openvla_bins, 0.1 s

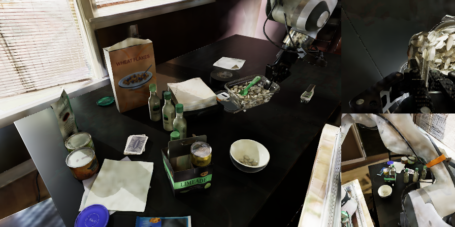R 399 -109 842, -35 82 46, -87 -10 -49, 9. Camera 541, -4 -81 -59

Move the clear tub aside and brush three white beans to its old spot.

134 124 134 128 128 128 0
